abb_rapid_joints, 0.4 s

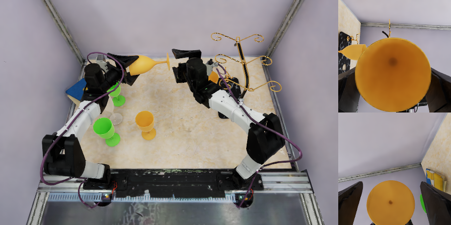R joints 35 95 77 6 22 96, 455 -22 309, 95 23 -20, -21 -1 -98, 86. L joints -6 81 58 20 29 -88, 422 149 317, 82 -57 -5, 4 -3 100, 82. Camera -162 -15 954, 48 3 -87, 1 -100 -3
T_ROB_R: MoveAbsJ [35.3,94.5,76.7,5.7,21.8,95.7], vmax, fine, tool0;
T_ROB_R: g_MoveTo 85.8;
T_ROB_L: MoveAbsJ [-5.6,81.1,58.0,19.8,29.1,-87.9], vmax, fine, tool0;
T_ROB_L: g_MoveTo 82.1;

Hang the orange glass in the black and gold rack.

T_ROB_R: MoveAbsJ [36.1,94.4,77.3,5.0,22.4,95.8], vmax, fine, tool0;
T_ROB_R: g_MoveTo 86.8;
T_ROB_L: MoveAbsJ [-8.8,81.3,58.1,20.0,25.9,-88.1], vmax, fine, tool0;
T_ROB_L: g_MoveTo 70.9;
